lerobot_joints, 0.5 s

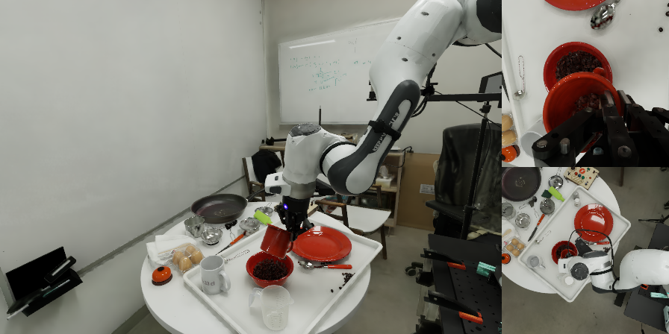R joints 12 21 0 -129 -27 155 -32, 565 101 209, 18 -16 -97, -91 35 -22, 10. Camera 316 720 617, 50 -82 -27, -86 -51 -5
{"j1.pos": 12.0, "j2.pos": 20.6, "j3.pos": -0.4, "j4.pos": -128.5, "j5.pos": -26.8, "j6.pos": 154.8, "j7.pos": -32.3, "grip.pos": 12}

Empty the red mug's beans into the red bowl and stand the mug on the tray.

{"j1.pos": 0.9, "j2.pos": 28.1, "j3.pos": 11.1, "j4.pos": -121.8, "j5.pos": -12.9, "j6.pos": 161.0, "j7.pos": -46.8, "grip.pos": 0}
